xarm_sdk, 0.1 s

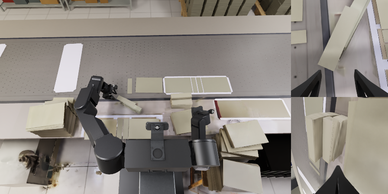R 366 -281 153, 65 17 -74, -72 -18 -67, 0. L 520 286 99, -7 -58 -82, -100 8 3, 50. Camera -159 43 1249, 50 0 -86, 0 -100 -1
right.set_servo_cartesian([365.7, -280.9, 152.9, -137.7, 0.6, -75.6])
right.set_gripper_position(0)
left.set_servo_cartesian([520.3, 286.0, 98.7, 178.1, -35.4, -93.4])
left.set_gripper_position(427)

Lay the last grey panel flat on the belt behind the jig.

right.set_servo_cartesian([366.0, -281.0, 153.2, -137.8, 0.6, -75.5])
left.set_servo_cartesian([531.5, 278.3, 92.5, 178.3, -33.0, -98.5])
left.set_gripper_position(434)
